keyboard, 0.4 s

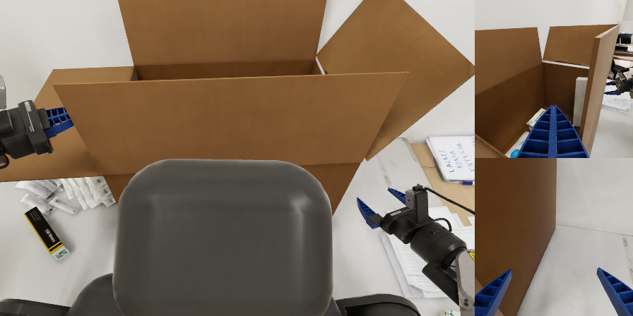R 394 708 487, -33 28 90, 94 2 34, 102. L -289 380 458, 85 3 53, 53 0 -85, 0. Camera 933, 1 75 67, 100 -1 0

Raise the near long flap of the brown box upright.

L> r1 s4
